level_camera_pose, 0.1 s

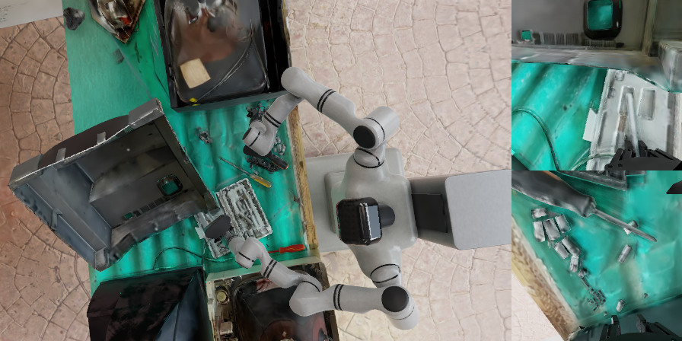R 6 1438 313, 4 88 47, -99 -4 15, 29. L -152 1476 -140, -37 91 16, 77 21 61, 11. Camera 1511, -1 100 6, 100 1 0
R502859328504588547401496515029 L462869215463591516577521561011

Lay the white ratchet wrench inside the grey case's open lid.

R501859328504588547401496515029 L461868216462591517576521561026
